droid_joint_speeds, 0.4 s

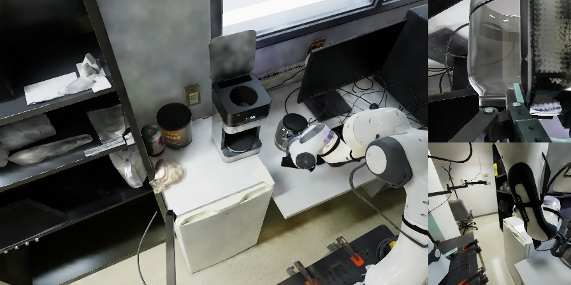R joints -23 38 11 -111 -132 150 144, 687 -179 132, 65 -47 -60, 58 81 0, 31. Camera 78 532 1267, 53 -26 -81, -44 -90 0

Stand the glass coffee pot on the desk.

[-0.02, 0.09, 0.00, 0.10, -0.01, 0.02, -0.02, 0.99]
